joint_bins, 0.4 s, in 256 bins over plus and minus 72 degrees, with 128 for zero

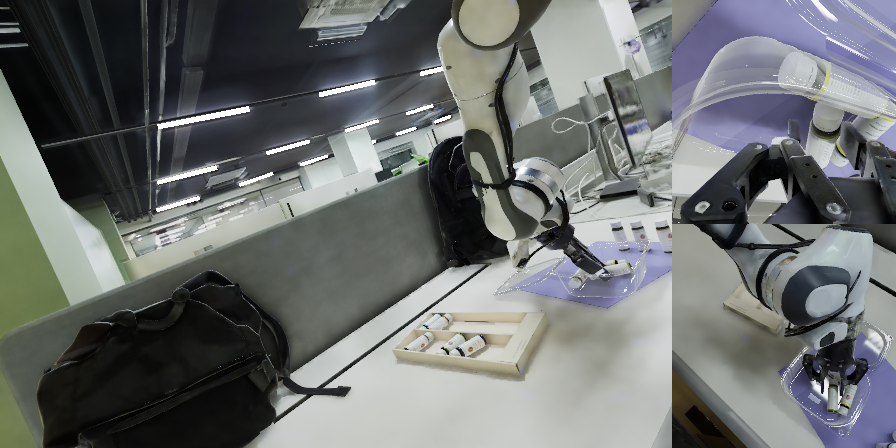R joints 25 51 -40 -122 12 146 131, 441 -239 23, -33 -36 -87, 52 -84 15, 35. Camera 75 582 391, 86 -51 -6, -49 -79 -38

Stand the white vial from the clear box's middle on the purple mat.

128 128 128 128 128 128 128 108
